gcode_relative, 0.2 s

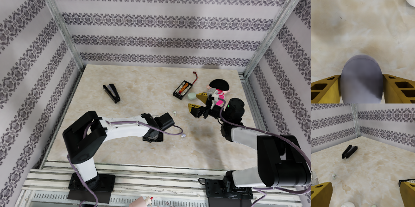R 347 -149 203, 57 82 -8, 81 -57 -13, 74. L 224 42 43, 29 -1 -96, 2 -100 2, 42. Camera -122 17 837, 57 2 -82, 5 -100 1

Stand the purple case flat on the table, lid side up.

T2 G91 G1 X-0.6 Y0.1 Z-4.9 A0.0 B0.0 C0.0 S35.9
